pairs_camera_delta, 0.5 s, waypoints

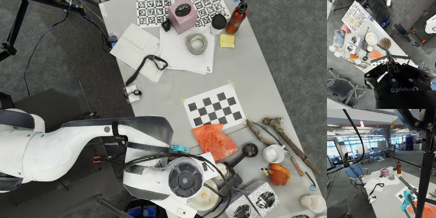R 54 191 907, 3 14 99, -89 -44 9, 5. Camera 1465, -1 -17 -99

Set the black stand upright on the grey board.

position x=+2 y=+9 z=+4 rotation rx=-2.0 ry=+1.4 rz=+0.7 grip=-5
